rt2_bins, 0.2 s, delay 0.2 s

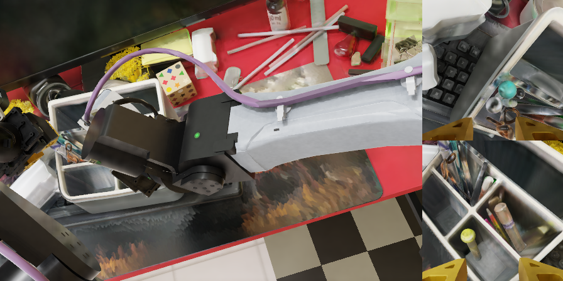R 249 222 198, 63 47 -62, 62 -79 4, 29. L 330 383 177, 41 -14 -90, 33 -90 29, 23. Camera -110 45 735, 53 11 -84, -21 -94 -26

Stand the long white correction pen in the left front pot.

0 128 128 128 128 128 128 178 128 127 124 128 128 129 193
